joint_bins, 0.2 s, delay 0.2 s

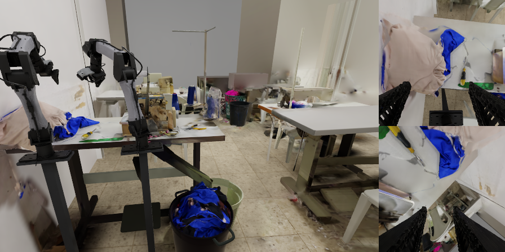R joints 38 103 122 -77 6 -97, 336 32 312, 45 25 -86, 59 63 50, 45. L joints 12 76 100 -83 7 10, 279 259 329, 51 -2 -86, -1 -100 1, 94. Camera -947 -256 466, 92 -21 -34, -22 -98 0

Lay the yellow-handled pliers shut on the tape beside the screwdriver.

108 123 139 142 123 155 126 128 128 128 128 128 128 255
